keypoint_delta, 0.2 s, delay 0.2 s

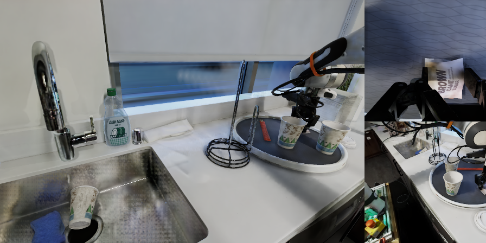R 594 359 774, 3 100 0, -16 0 99, 49. Camera 392, 2 41 91, 100 -5 0

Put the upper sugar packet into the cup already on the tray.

R503481500479501538491500458
